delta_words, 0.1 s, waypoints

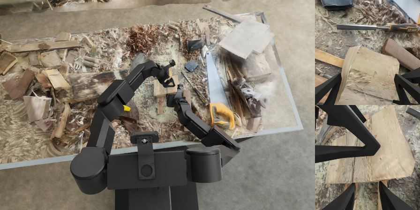R 59 1250 439, -36 67 65, 91 40 9, 38. L 59 1223 524, 61 79 -10, 37 -40 -84, 86. Camera 1292, -1 96 29, 100 1 0

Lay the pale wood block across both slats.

R right 5 down 1 away 3 tipaway 1 cw 1 L right 3 down 11 near 8 tipnear 1 cw 1 close 2
